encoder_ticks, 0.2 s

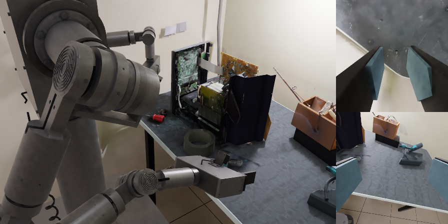R joints 59 -86 72 118 -47 -26 -152, 310 -406 212, 93 0 -38, 10 -96 26, 82. L joints -120 -92 123 -69 -14 96 17, 466 320 65, 1 0 -100, -75 -67 0, 27. Camera -144 -791 768, 45 71 -55, 84 -53 0
2714,1068,2864,3396,1515,1748,316,82,681,1000,3446,1260,1884,3136,2240,27

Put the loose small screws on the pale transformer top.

2714,1068,2864,3396,1515,1748,316,82,699,998,3450,1322,1893,3065,2236,27
